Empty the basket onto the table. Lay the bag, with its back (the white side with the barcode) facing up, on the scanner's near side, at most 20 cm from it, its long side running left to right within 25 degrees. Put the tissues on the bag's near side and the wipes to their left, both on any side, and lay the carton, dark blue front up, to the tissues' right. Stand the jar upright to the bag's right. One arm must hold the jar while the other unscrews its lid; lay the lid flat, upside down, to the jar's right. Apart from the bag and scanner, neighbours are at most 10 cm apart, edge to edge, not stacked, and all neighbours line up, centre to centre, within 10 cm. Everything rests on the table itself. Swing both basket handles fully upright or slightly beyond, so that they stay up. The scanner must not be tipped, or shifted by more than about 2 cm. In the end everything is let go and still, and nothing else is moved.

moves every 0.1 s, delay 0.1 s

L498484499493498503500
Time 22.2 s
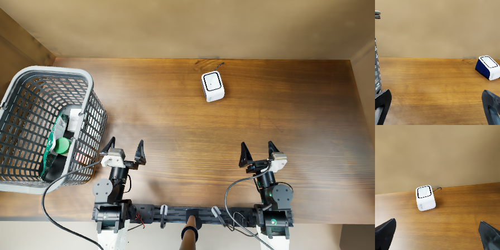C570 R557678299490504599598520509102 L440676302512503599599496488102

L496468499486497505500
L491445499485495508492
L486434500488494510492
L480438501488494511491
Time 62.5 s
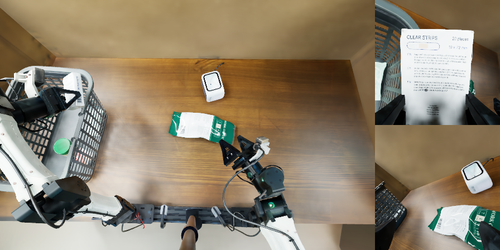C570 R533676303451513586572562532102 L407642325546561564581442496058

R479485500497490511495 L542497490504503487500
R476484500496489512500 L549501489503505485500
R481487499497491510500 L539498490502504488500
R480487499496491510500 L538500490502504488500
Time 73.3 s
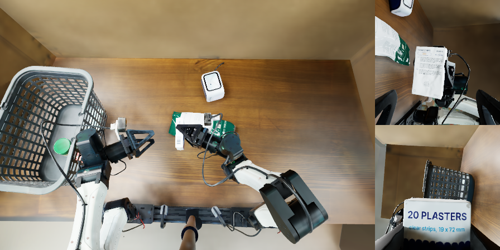C570 R488674311410502544507599510066 L464665300586517547521402497089

R521508486505498486500 L468465516520498518500
R520510486504498486500 L466468517518498518500
R520509487504498487500 L463471519515497518500
R520508488505498487500 L461471520514496519500
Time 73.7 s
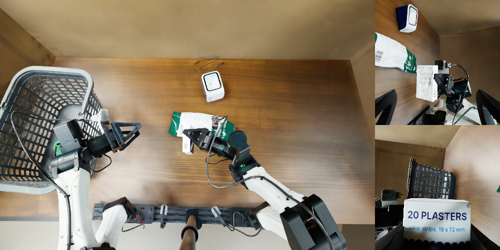C570 R495678308413519545525597507066 L454656304582525552534406492089

R514503490505498491500 L470477516513498516500
R514503491505498491500 L469479515511498515500
R517505491503499489500 L465480515507497514500
R520505493503500487500 L459477518507496516500
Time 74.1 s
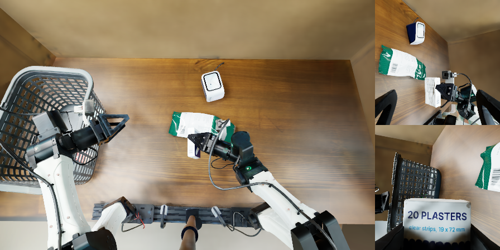C570 R500684304416532543538592505066 L445649309576532557546412489089

R513497497506500492500 L468482514507498514500
R513493501508500492500 L467484514507498514500
R516497500505501490500 L463485514505497513500
R519499500505501488500 L456484516505496514500
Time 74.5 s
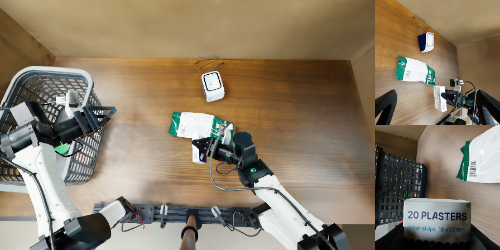C570 R505689301421545541550586502066 L435644313569539560556418489089

R514493503507501492500 L466488512504497512500
R514494503507501491500 L465492511503498512500
R517498501504501489500 L460494512502498512500
R520500500504501487500 L452495515503497513500
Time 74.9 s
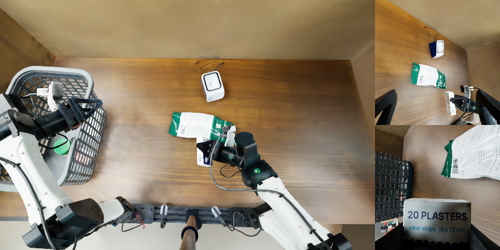C570 R510692298428556541561579500066 L424640317562546563565425490089

R514495504506501491500 L463498512503498511500
R514495504506501491500 L465503509502499511500
R517498502504502489500 L462506509501499511500
R520501500503502487500 L454509511501498512500
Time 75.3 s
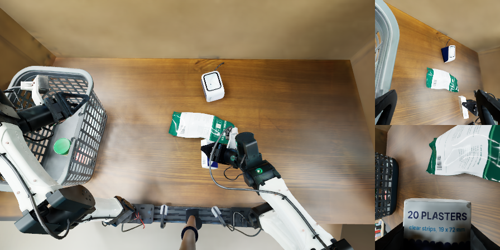C570 R515696297436566540571570499066 L412640321555552565573433492089

R515496504505502491500 L464509509501499509500
R516497504505502491500 L466512507500500509500
R518499502504502489500 L464515507500500509500
R520502501503502487500 L457520508499500510500
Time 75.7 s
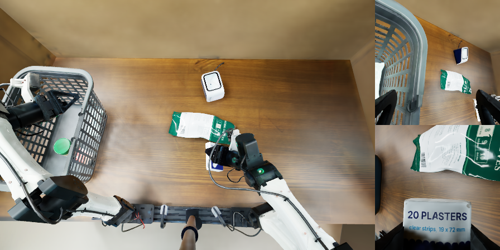C570 R520699295446574539580560497066 L402644324549558565579440493089

R515498504504501490500 L466517506499500508500
R515498504504501490500 L469520505498501509500
R517501502503502488500 L469523504498502510500
R519504500501502486500 L464529505497503510500
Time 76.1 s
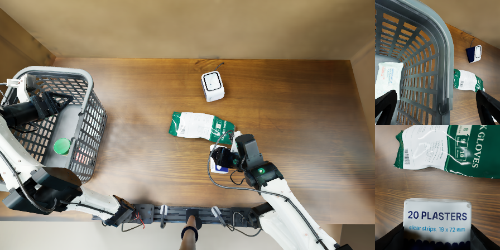C570 R525702293456581538587549496066 L393651326545563563584445495089

R514501502502502490500 L469524504498502508500
R514501503502502489500 L474528504498503509500
R515505500501501488500 L478531503498504510500
R517508499500501486500 L480541502495505510500
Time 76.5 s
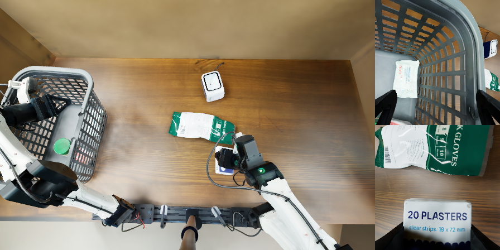C570 R531705292468587537593537493066 L385659327540569560588453495089

R512505500501501489500 L486537501495503506500
R512506500500501488500 L491540501494504506500
R513508499500501487500 L495543501493505506500
R515510499499502485500 L496548500492505507500
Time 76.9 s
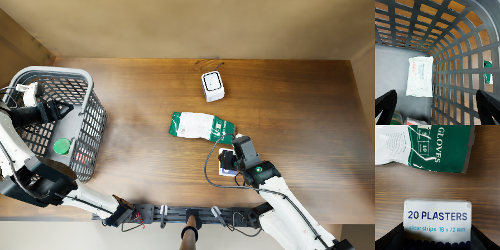C570 R535708291480591536597524492066 L381670327536575555592461494089

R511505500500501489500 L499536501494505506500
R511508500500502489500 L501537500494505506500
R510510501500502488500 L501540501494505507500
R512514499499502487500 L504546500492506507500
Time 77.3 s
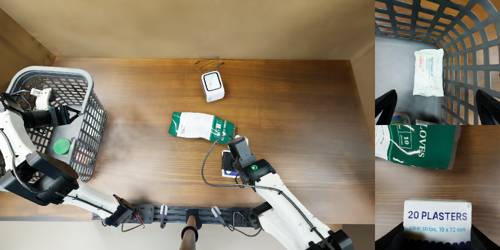C570 R539712290492594533599511491066 L381683327532581548594467492089

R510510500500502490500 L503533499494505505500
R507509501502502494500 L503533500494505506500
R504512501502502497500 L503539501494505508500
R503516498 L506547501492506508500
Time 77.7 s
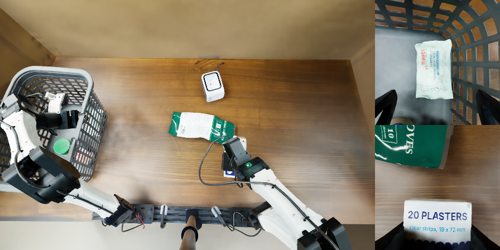C570 R541715291501595533600502492066 L382694328528586542596474489089

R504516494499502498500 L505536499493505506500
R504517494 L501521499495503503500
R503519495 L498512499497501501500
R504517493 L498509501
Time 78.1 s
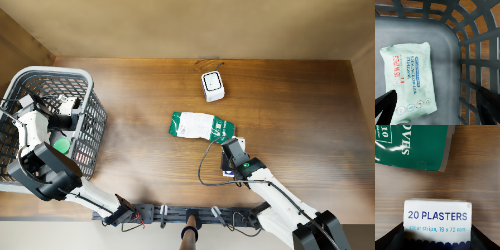C570 R541719292502594534600501492066 L384702327524590536597480487089

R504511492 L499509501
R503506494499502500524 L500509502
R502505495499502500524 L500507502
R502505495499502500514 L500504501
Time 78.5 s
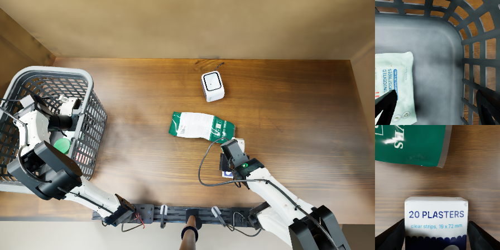C570 R541722291503594533600500492082 L384703327524591534597480487089

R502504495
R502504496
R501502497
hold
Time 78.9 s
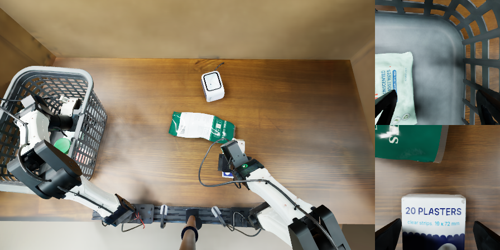C570 R542723290503595532600500490089 L384704327524591534597479486089

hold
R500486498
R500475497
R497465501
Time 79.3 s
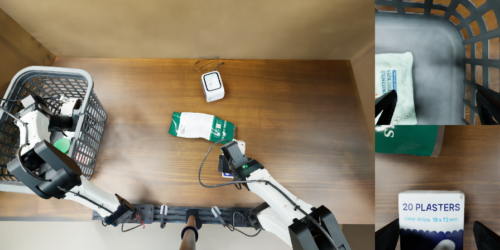C570 R543722287505596529599498490089 L384704327524591534597479486089

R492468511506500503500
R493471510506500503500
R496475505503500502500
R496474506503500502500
